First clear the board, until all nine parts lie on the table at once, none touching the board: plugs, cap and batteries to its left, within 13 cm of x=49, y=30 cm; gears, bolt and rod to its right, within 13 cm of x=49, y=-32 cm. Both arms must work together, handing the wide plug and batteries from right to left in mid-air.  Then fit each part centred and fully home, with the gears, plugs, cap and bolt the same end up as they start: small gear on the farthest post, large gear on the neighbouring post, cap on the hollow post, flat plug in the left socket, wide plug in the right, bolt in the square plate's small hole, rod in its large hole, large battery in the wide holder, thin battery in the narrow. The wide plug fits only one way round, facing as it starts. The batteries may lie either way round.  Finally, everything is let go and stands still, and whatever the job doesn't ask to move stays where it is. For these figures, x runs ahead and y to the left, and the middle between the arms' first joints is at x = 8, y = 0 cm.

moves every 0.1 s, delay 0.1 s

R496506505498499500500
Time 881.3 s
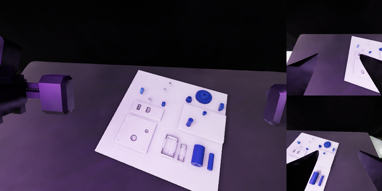C555 R574566297506562578600499494085 L450567306507564577600500491086

R485523516494495500500
R470546528489491501500
R456566533484488500500
R447579530481486499500
R443584521481486498500
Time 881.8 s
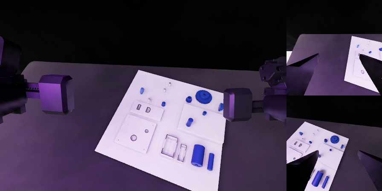C555 R560587308495575566600499508085 L450567306507564577600500491086

R446581510483487497500
R456568502486490497500
R473543498491493498500
R489517499497497499500
R498503500
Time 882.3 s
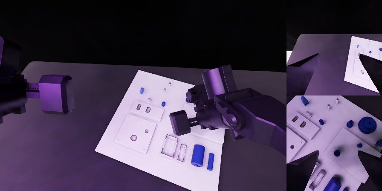C555 R540618311488589545597500525085 L450567306507564577600500491086

hold
hold
hold
hold
R500502501500501500460
R500505501499501500460
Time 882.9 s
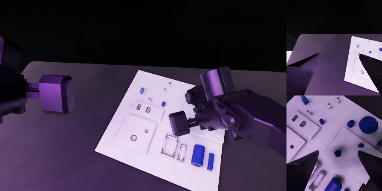C555 R540619311488588545597500525078 L450567306507564577600500491086

R500506501500500500460
R500506500500500500479
R500506500
R500505500
R500505500
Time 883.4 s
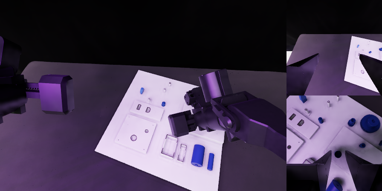C555 R540621311489589545597500525029 L450567306507564577600500491086

R500506500
R500506499
R500505500
R500505500
R500506500
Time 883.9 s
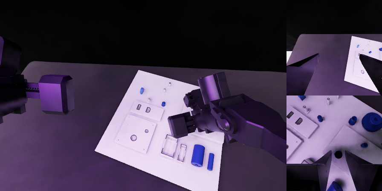C555 R540624311489589545597500525029 L450567306507564577600500491086

R500506500
R500505499
R500505500
R500504500
R500502500
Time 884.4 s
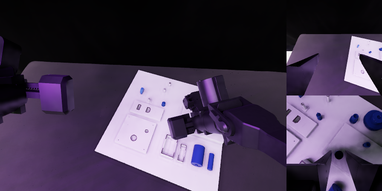C555 R540626311489589545597500525029 L450567306507564577600500491086

hold
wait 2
R500501500500500500483
R500501500500500500483
R500500499500500500495
hold
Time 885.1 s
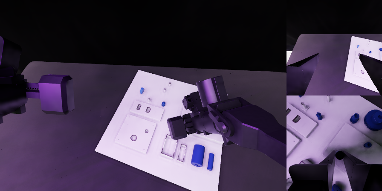C555 R540626311488589545597500525014 L450567306507564577600500491086

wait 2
R501497500
R500493500
R500489500
R500486500
R500486501
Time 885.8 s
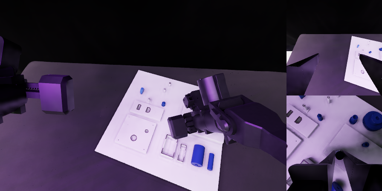C555 R540624311489589545597500525014 L450567306507564577600500491086

R500487501
R500493501
R500497501
hold
hold
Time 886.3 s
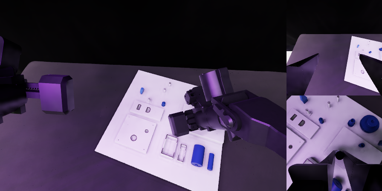C555 R540620311489589545597500525014 L450567306507564577600500491086

R512499498500503500500
R542499490500510500500
R573500477500519500500
R586503465500524500500
R575505461500522500500
R548505470500515500500
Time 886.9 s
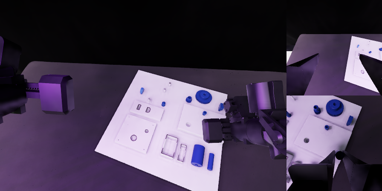C555 R567620300501589546600500499014 L450567306507564577600500491086

R519501486501506500500
R504499497
hold
hold
hold
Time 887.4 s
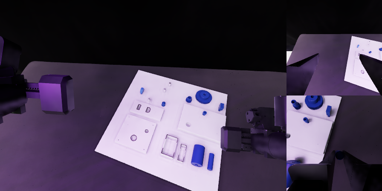C555 R576621295505589546599500489014 L450567306507564577600500491086

R499502501
R500505501
R500506500
R500505500
R500505500
R500506500
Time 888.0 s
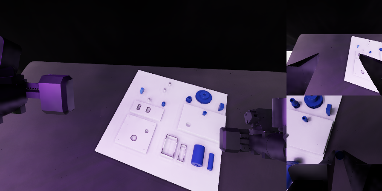C555 R576623295505588547599500489014 L450567306507564577600500491086

R500505500
R500505499
R500505499
R500506500
R500506501
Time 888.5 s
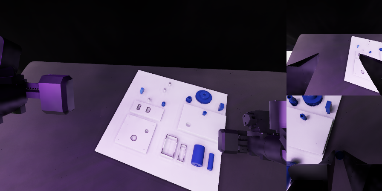C555 R576625295505588547599500489014 L450567306507564577600500491086

R500505500
R500504500
R500505500
R500504499
R500502499
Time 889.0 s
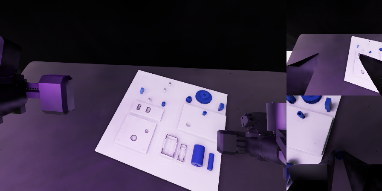C555 R576628295505588547599500489014 L450567306507564577600500491086

hold
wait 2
R500500500499500500513
R500501500499500500513
R500500501500500500508
hold
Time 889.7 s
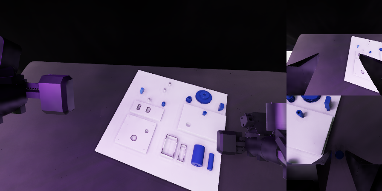C555 R576628295505589546599500489028 L450567306507564577600500491086

hold
hold
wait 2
R500486500
R500471500
R498473504501497500500
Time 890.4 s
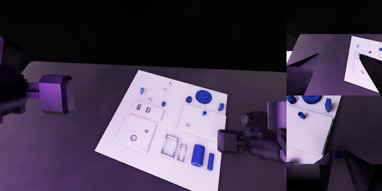C555 R576625295505589546599500489025 L450567306507564577600500491086

R495485506500494500500
R496494504500495500500
R499497501
hold
hold
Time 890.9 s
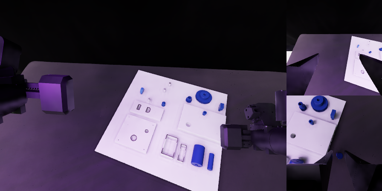C555 R575619296503589546600500495025 L450567306507564577600500491086

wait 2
R495500508
R483501527500496500500
R467504548500492500500
R456509557501490500500
R454513551501491500500
R466511534500494500500
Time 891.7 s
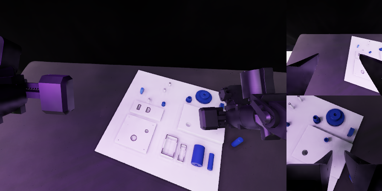C555 R561622315497589546600500506025 L450567306507564577600500491086

R485505515
R498502503
hold
hold
hold
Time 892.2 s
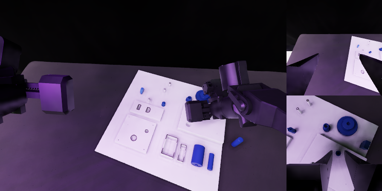C555 R555624321495589546600500510025 L450567306507564577600500491086

hold
R500502500
R501504501
R500505501
R500504500
R500503500
R500504500
R500505500
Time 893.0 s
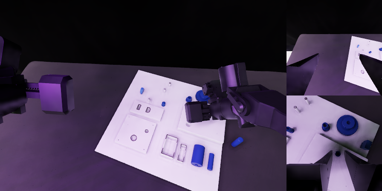C555 R556626321496589546600500510025 L450567306507564577600500491086

R499505500
R499505500
R500505500
R500505500
R500503500
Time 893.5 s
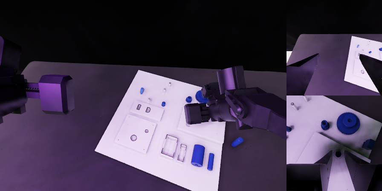C555 R556628321496589546600500510025 L450567306507564577600500491086

R499502500
hold
hold
hold
R500500500500500500484
R500500500500500500484
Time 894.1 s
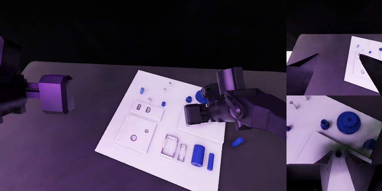C555 R556629321496589546600500510021 L450567306507564577600500491086

R500500500500500500493
hold
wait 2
R500496500
R500492500
R500489500
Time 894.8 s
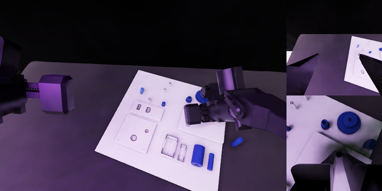C555 R555628321496589546600500510011 L450567306507564577600500491086

R500487500
R500487500
R500489500
R511481496500506500500
R522472494500512500500
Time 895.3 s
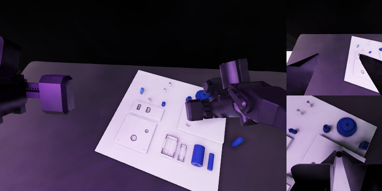C555 R556622321496589546600500509011 L450567306507564577600500491086

R517481495500509500500
R505493498
hold
hold
hold
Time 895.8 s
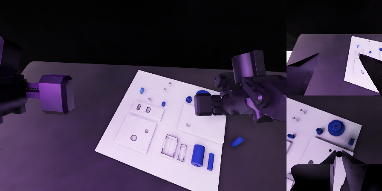C555 R561616319501589546600499499011 L450567306507564577600500491086

hold
R515509498500503500500
R547525490500509500500
R570537480500513500500
R559532479500512500500
R527515489500506500500
R505502498
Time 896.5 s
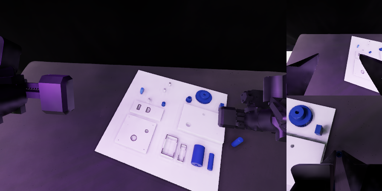C555 R583628312508589545599499484011 L450567306507564577600500491086

hold
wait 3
R500501500
R500503500
R500505499
R500505500
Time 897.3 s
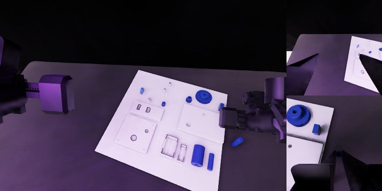C555 R583628312508589546599499484011 L450567306507564577600500491086

R500506500
R500505500
R500505499
R500503499
R500502499
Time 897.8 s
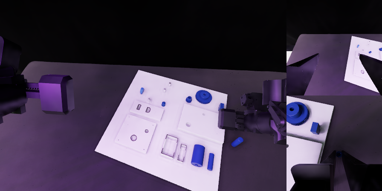C555 R583630312508589546599500484011 L450567306507564577600500491086

hold
hold
R500501499500500500513
R500500500500500500513
R500500500500500500508
hold
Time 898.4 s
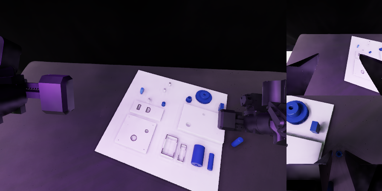C555 R583631312508589545599500484025 L450567306507564577600500491086

hold
hold
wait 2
R500491500
R500482500
R496482502501496500500
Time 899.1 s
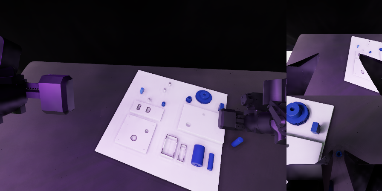C555 R583629312508589545599500484022 L450567306507564577600500491086

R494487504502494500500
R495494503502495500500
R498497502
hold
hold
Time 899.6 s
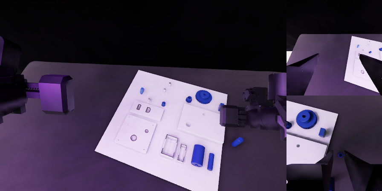C555 R582624313505588548599500489022 L450567306507564577600500491086

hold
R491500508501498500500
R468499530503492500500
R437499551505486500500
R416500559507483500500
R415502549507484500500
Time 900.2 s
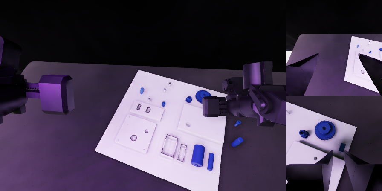C555 R565624327498585552600500503022 L450567306507564577600500491086

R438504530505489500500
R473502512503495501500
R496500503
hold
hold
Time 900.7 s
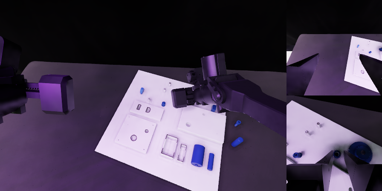C555 R546626338491582556599500516022 L450567306507564577600500491086

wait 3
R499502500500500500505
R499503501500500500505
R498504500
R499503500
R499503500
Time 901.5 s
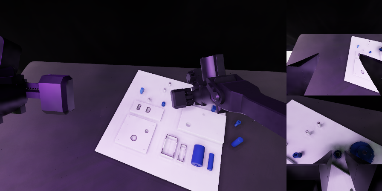C555 R545627338491582556599500516026 L450567306507564577600500491086

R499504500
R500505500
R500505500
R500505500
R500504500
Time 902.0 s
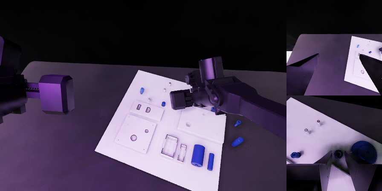C555 R545629338491582556599500516026 L450567306507564577600500491086

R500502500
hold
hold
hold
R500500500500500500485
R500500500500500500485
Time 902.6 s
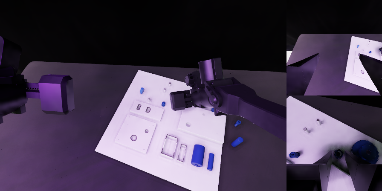C555 R545630338491582556599500516022 L450567306507564577600500491086

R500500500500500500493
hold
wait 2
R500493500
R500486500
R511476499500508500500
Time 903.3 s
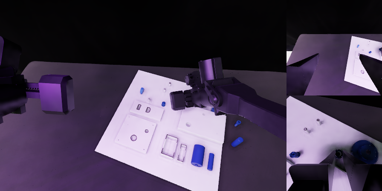C555 R545629338491582556599500516014 L450567306507564577600500491086

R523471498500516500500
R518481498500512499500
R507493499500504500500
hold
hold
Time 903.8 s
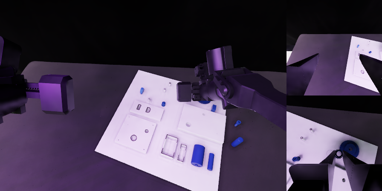C555 R551620337499582557600500502014 L450567306507564577600500491086

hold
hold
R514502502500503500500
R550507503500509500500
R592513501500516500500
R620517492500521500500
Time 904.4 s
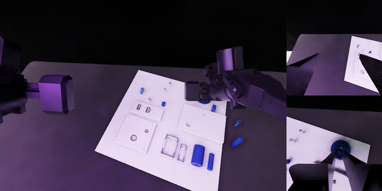C555 R564622338503582557600500494014 L450567306507564577600500491086

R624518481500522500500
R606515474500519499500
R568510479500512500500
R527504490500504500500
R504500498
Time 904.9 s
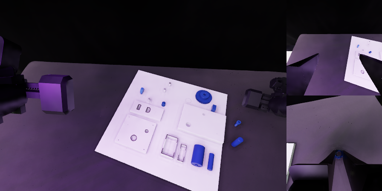C555 R612629328520582553593500464014 L450567306507564577600500491086

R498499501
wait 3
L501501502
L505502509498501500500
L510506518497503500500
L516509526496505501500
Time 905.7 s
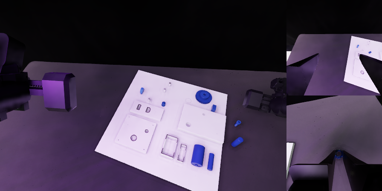C555 R612629328520582553594500465014 L451568308508565576599500490086

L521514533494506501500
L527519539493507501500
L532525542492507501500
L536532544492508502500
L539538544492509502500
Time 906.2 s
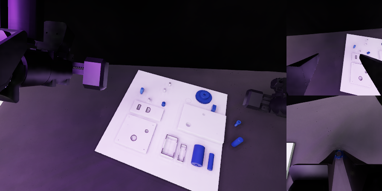C555 R612629328520582553594500465014 L464578326514573566598500479086

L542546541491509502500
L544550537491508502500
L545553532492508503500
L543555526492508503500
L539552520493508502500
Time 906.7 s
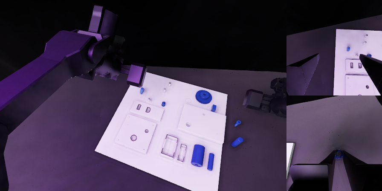C555 R612629328520582553594500465014 L486603343520583552594500465086

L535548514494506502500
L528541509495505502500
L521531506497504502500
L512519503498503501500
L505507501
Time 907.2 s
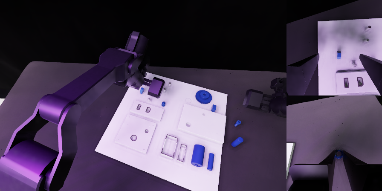C555 R612629328520582553594500465014 L500624348521588542590500456086

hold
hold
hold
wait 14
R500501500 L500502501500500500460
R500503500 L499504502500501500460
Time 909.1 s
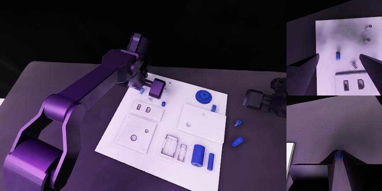C555 R612629328520582553594500465014 L501625348521588542590500456079

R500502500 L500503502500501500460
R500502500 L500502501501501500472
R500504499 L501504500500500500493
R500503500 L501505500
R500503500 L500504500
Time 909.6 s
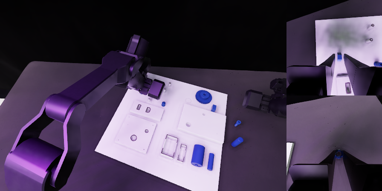C555 R612630328520582553594500465014 L500626349521588542589500455020

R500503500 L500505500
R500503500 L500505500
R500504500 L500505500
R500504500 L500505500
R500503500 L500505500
